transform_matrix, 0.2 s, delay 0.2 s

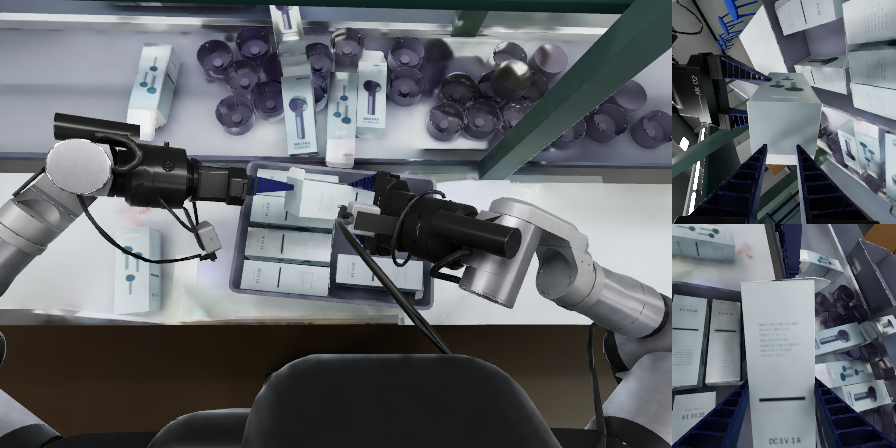R 370 -31 242, 39 66 -64, 91 -16 39, 61. L 387 77 275, 5 -88 -48, 41 45 -79, 31. Camera 167 11 884, 25 -3 -97, 0 -100 3
right matrix: -0.153 0.907 0.393 0.370 0.731 -0.163 0.662 -0.031 0.664 0.389 -0.638 0.242; gripper: 0.061
left matrix: -0.911 0.409 0.049 0.387 0.156 0.453 -0.878 0.077 -0.382 -0.792 -0.476 0.275; gripper: 0.031

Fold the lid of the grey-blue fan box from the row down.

right matrix: -0.154 0.907 0.392 0.369 0.730 -0.163 0.664 -0.031 0.666 0.388 -0.637 0.242; gripper: 0.058
left matrix: -0.910 0.411 0.052 0.387 0.155 0.456 -0.877 0.096 -0.384 -0.790 -0.478 0.286; gripper: 0.030
